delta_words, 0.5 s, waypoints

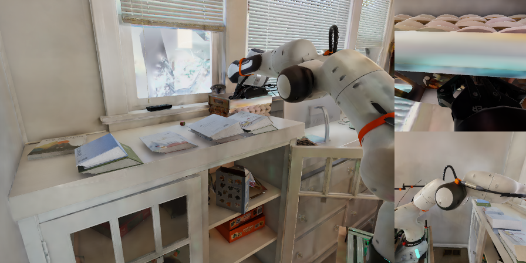R 206 226 1254, -21 85 48, -86 7 -50, 20. Camera 277, -1 27 96, 100 3 0

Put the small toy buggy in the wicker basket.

R left 2 down 1 near 1 tipaway 0 open 17
